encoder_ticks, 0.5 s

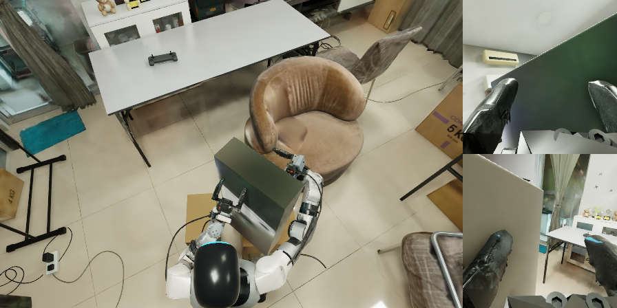R joints -52 -52 -4 42 48 17 76, 382 -199 1123, 50 84 20, 85 -52 7, 73. L joints -28 5 -39 -34 13 19 14, 281 -51 1128, 63 -43 65, -30 -90 -31, 75. Camera -88 -39 1887, 55 -1 -83, -7 -100 -3
1452,1455,1999,2524,2592,2243,2916,73,1731,2110,1607,1665,2191,2259,2206,75

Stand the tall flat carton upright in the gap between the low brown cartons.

1439,1443,2062,2513,2671,2217,2964,77,1723,2113,1609,1684,2182,2288,2184,77
